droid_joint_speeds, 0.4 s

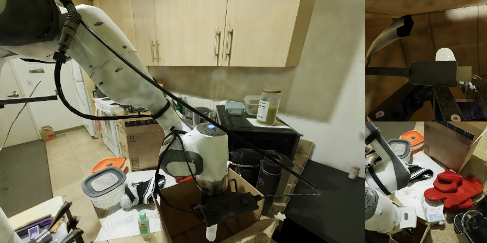R joints -5 26 -23 -127 26 155 -109, 494 -284 124, 10 -4 -99, -87 48 -10, 26. Camera 187 -458 611, 65 67 -36, 72 -70 0

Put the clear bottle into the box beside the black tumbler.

[-0.04, 0.05, 0.05, 0.01, 0.04, 0.04, -0.03, 0.99]
